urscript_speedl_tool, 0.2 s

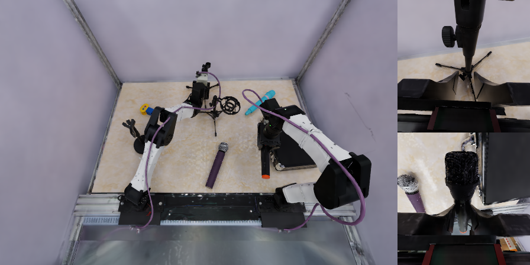R 268 740 330, 6 99 14, 99 -4 -14, 36. L -10 807 743, 15 27 95, 99 3 -16, 44. Camera 862, -3 87 49, 100 4 0

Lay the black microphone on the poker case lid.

speedl(in_tool([0.074, 0.117, -0.003, 0.05, 0.00, -0.07]), a=5) # right
rq_move(255) # right
speedl(in_tool([-0.023, -0.029, -0.104, 0.01, -0.07, 0.04]), a=5) # left
rq_move(129) # left
